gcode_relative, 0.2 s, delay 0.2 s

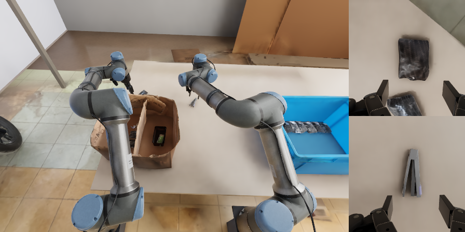R 784 -104 90, -1 0 -100, -40 -92 0, 62. L 836 383 68, 6 -8 -99, 81 58 0, 70. Camera -122 42 917, 65 0 -76, 3 -100 3

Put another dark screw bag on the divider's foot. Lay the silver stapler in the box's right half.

T1 G91 G1 X9.5 Y-4.4 Z-20.4 A-0.1 B0.0 C-1.0 S61.7
T2 G91 G1 X-5.5 Y9.1 Z-21.2 A0.0 B0.0 C-0.1 S69.5
